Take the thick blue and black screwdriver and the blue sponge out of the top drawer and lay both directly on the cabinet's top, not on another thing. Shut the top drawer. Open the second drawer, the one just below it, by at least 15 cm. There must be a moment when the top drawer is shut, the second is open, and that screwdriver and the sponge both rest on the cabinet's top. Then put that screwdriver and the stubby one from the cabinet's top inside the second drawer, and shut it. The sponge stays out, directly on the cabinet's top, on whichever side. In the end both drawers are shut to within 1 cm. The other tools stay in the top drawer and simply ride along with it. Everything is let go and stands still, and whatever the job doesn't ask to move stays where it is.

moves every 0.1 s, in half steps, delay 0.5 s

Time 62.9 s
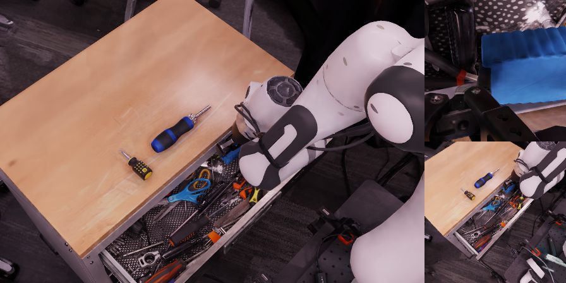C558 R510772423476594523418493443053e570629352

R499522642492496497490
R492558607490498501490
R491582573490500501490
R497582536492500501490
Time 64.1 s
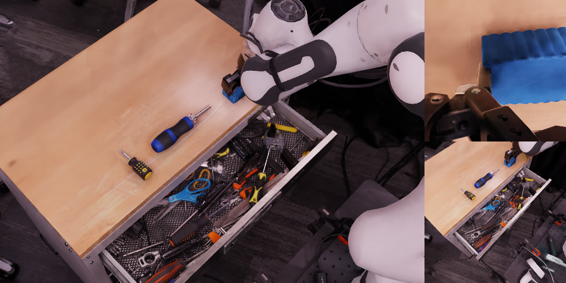C558 R512764458476595520421493440053e581635369

R510500501
R510500501
R510500499
R510500499
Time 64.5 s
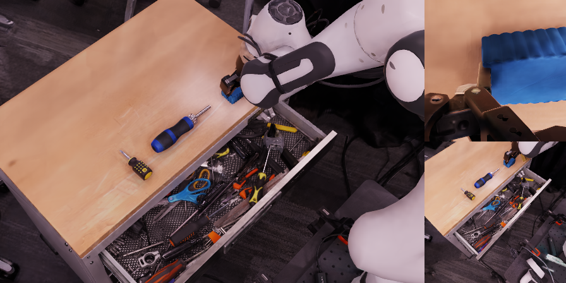C558 R512764458477595521420494440053e581635370

R510500499
R508500497
R508500497
R508500495
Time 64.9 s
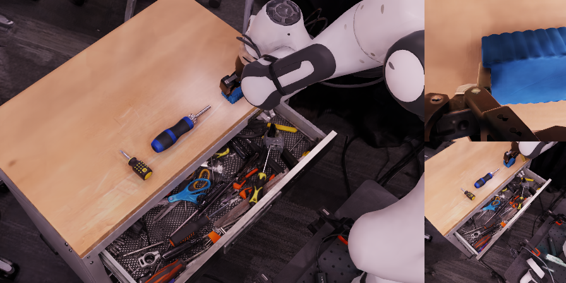C558 R512764459478595522421495439053e581635370

R506500496
R506500496500500500531
R506500496500500500531
R506500496500500500531
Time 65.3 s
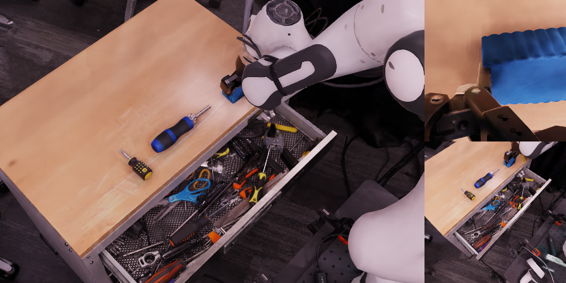C558 R513764459478595522420495440053e581635370

R504498496500500500524
R502466494500500500515
R503436492500500500507
R510424467498498498463
R520424438496496494463
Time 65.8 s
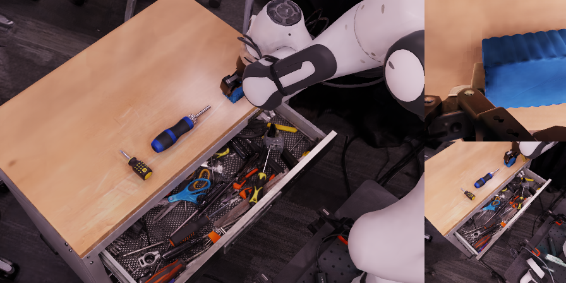C558 R514765459478595521420495440068e581635370

R526436420493494490466
R529464404493494488475
R530488395493494486484
R530506391493494486493
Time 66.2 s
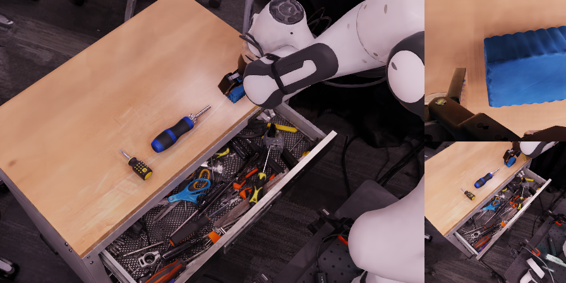C558 R514761459477595522420495441081e581633366

R524508416493494488500
R524508420493494490500
R520508418493494490500
R517510408491492491500
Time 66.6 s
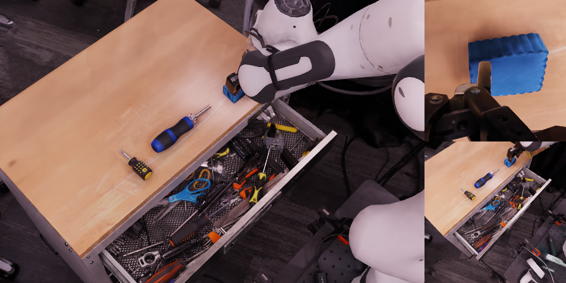C558 R516755448479596519421495439046e578628354

R508504425495494492500
R508504421495494492500
R508506415493492490500
R511510405493492490500
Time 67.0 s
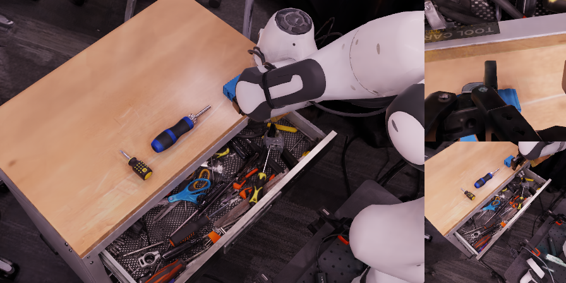C558 R521758436484598515422496438046e574626344

R506504423495492492500
R506504421495492492500
R508506417493492492500
R509510407491492493500
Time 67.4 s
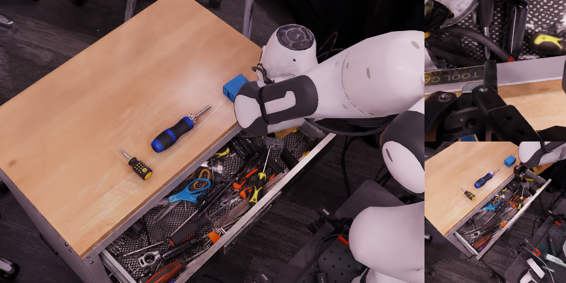C558 R523761425488599511422497437046e571625336

R505504427494492494500
R506506425494492494500
R506506419494492494500
R507510407492492495500
